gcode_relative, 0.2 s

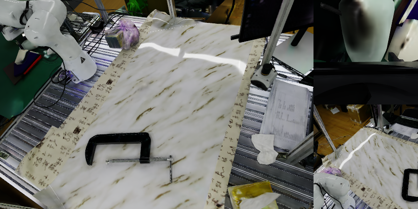R 80 696 1, -24 -15 -96, -84 -47 28, 80. Camera -424 -864 772, 40 39 -83, 44 -88 -20

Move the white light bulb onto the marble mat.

G91 G1 X-0.6 Y-1.2 Z-3.4 A0.1 B-0.2 C0.0 S81.3
